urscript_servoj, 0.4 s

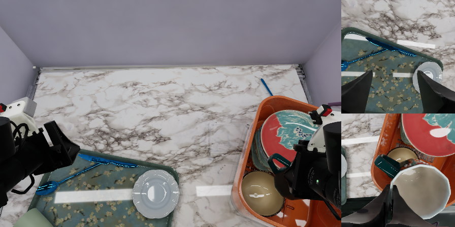R joints 16 75 98 -79 11 18, 255 -253 305, 57 -4 -82, -9 -100 -2, 4. L joints -5 73 77 -48 3 -21, 329 260 252, 70 -9 -71, 15 -95 27, 70. Camera 159 -2 772, 45 -1 -89, -1 -100 0
servoj([0.2735, 1.3021, 1.7033, -1.3848, 0.1991, 0.3163]) # right
rq_move(243) # right
servoj([-0.0953, 1.2700, 1.3381, -0.8428, 0.0438, -0.3649]) # left
rq_move(51) # left

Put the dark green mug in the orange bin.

servoj([0.0627, 1.1106, 1.4185, -1.2668, 0.2191, 0.3251]) # right
rq_move(255) # right
rq_move(50) # left
